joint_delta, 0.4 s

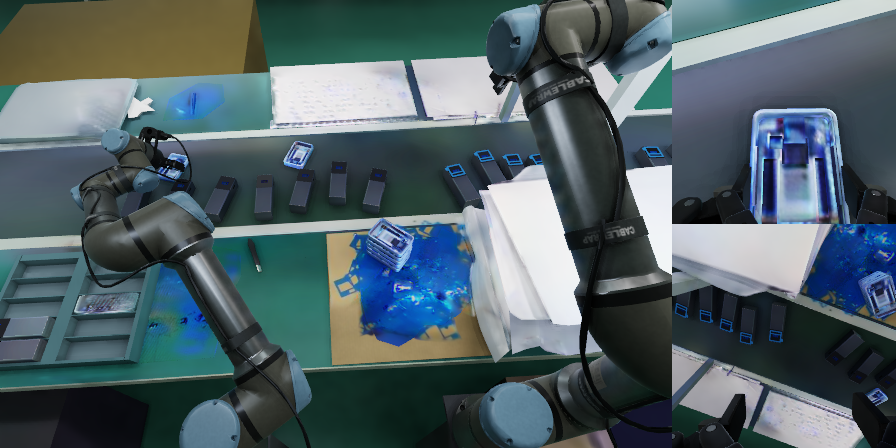R joints -80 -90 -65 -95 85 167, 559 -348 552, 32 -2 -95, -35 93 -14, 88. L joints -57 -156 -46 -48 68 48, 905 604 5, 48 -16 -87, -32 -95 0, 74. Camera -102 40 1047, 57 -1 -82, -5 -100 -2

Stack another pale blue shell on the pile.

R500500500500500500499 L509512529428480568460
